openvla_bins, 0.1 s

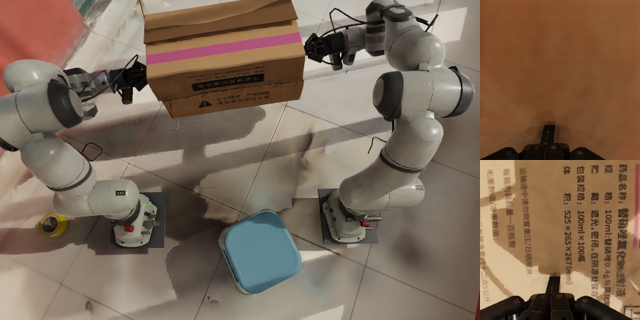R 226 -418 1087, -98 20 10, 15 92 -36, 0. L -321 -335 1078, 99 -16 -3, -14 -92 36, 0. Camera 1335, -1 -29 -96

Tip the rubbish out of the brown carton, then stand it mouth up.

137 133 134 140 125 129 0 137 133 132 140 125 128 0
